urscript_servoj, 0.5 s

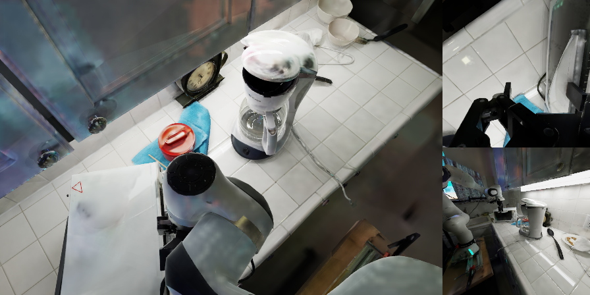R joints -14 -19 34 -134 17 121 48, 440 192 188, 5 9 -99, 58 81 10, 80. Camera 276 236 907, 34 -31 -89, -68 -73 -1
servoj([-0.2518, -0.3371, 0.5937, -2.3403, 0.2914, 2.1193, 0.8332])
rq_move(23)

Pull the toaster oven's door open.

servoj([-0.1724, -0.4957, 0.4584, -2.6019, 0.5101, 2.2984, 0.5979])
